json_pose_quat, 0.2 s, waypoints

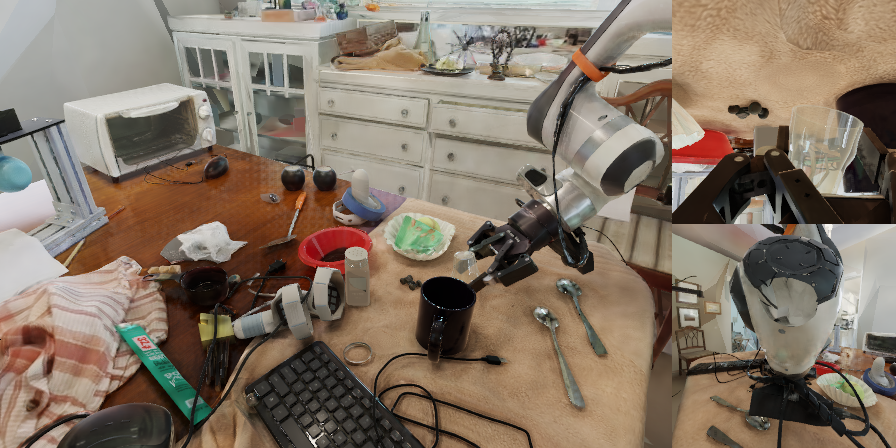R 494 -69 67, 56 54 -63, -66 75 5, 53. Camera 378 533 518, 46 -72 -51, -85 -53 -2
{"arm": {"position": [0.494, -0.069, 0.067], "rotation": [0.392, -0.311, 0.848, 0.173], "gripper": 0.053}}

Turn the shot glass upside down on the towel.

{"arm": {"position": [0.490, -0.066, 0.051], "rotation": [0.419, -0.329, 0.829, 0.171], "gripper": 0.013}}
